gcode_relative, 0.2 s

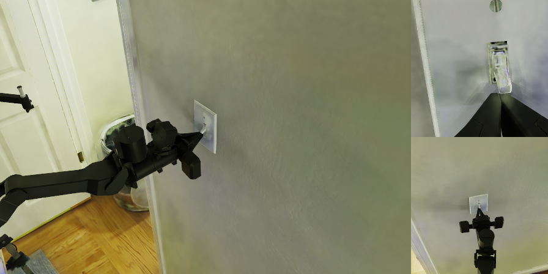R 682 -50 314, 100 6 4, 6 -100 -2, 0. Camera 322 -623 897, 42 63 -66, 83 -55 0

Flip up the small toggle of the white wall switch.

G91 G1 X-1.0 Y0.1 Z2.7
